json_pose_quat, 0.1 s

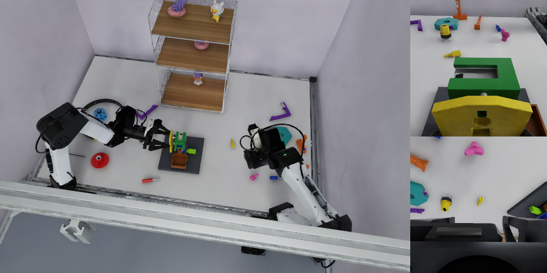R 212 -279 176, 50 29 -82, -50 87 0, 69. L 265 59 108, 5 -96 -26, -100 -5 -1, 56. Camera -390 -180 1202, 53 7 -84, 15 -99 1
{"right": {"position": [0.212, -0.279, 0.176], "rotation": [0.293, -0.245, 0.921, 0.078], "gripper": 0.069}, "left": {"position": [0.265, 0.059, 0.108], "rotation": [0.418, 0.573, -0.550, 0.441], "gripper": 0.056}}

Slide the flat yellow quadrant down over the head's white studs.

{"right": {"position": [0.211, -0.279, 0.176], "gripper": 0.070}, "left": {"position": [0.263, 0.058, 0.106], "rotation": [0.419, 0.571, -0.556, 0.435], "gripper": 0.016}}
